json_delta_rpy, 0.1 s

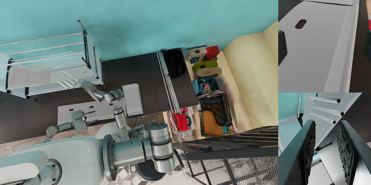R 468 32 273, 53 66 -54, -50 -26 -82, 20. L 270 24 85, 20 -90 -39, -98 -22 0, 70. Camera 70 -319 1260, 27 -5 -96, -20 -98 0

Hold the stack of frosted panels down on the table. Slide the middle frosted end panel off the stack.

{"right": {"position": {"x": -9.0, "y": -22.1, "z": -14.4}, "rotation": {"roll": -0.9, "pitch": 0.9, "yaw": -0.1}}, "left": {"grip": 0.74}}
